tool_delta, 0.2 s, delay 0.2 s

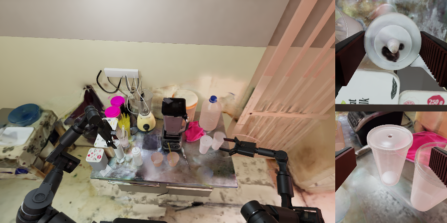R 410 1026 630, -77 43 48, 52 -2 85, 83. L -354 1024 622, 18 98 1, 2 0 -100, 59. Camera 1228, 1 74 68, 100 -2 0

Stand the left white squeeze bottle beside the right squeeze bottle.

R500500500500500500502 L545547501500501502459
